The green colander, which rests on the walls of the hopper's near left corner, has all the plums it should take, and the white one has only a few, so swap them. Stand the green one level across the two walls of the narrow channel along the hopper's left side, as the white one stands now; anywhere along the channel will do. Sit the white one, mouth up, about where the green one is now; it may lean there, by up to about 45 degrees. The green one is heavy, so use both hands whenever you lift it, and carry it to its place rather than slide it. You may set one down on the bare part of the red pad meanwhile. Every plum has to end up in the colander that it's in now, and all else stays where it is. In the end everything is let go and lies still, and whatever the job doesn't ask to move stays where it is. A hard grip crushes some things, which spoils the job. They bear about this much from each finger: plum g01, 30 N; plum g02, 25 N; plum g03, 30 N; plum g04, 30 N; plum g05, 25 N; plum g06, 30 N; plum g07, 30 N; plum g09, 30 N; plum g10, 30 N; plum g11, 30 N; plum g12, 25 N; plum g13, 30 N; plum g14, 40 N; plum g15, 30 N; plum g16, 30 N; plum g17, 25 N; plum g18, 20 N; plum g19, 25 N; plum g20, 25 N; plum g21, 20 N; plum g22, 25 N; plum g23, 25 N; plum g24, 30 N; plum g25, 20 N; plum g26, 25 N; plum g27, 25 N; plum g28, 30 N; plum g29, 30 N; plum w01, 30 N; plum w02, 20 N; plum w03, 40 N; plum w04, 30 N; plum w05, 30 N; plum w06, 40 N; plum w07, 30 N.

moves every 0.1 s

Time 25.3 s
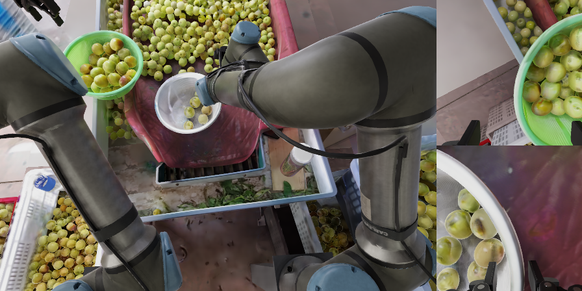C566 R501709390476597497596524514035 L368651421512599495592487463088

R498509500500500500465
R498506500500500500465
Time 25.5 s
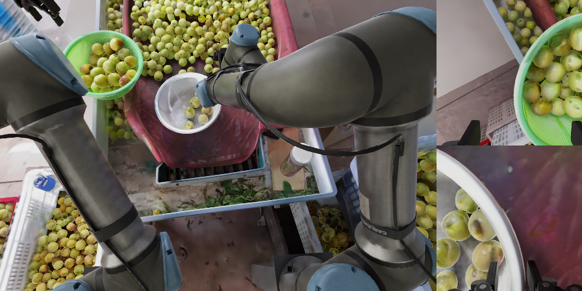C566 R500711390476597497596524514033 L368651421512599495592487463088

R499501500500500500468
R500501500500500500485
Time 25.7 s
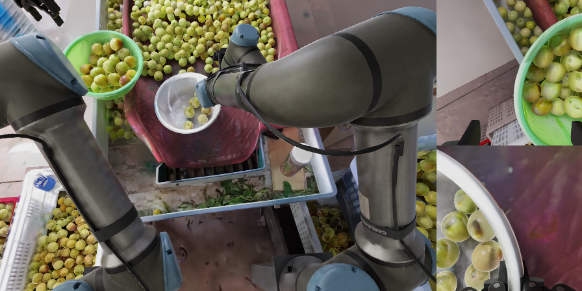C566 R500711390476597497596524514013 L368651421512599495592487463088

R500501500500500500487
R500501500500500500487
R500494500500500500487
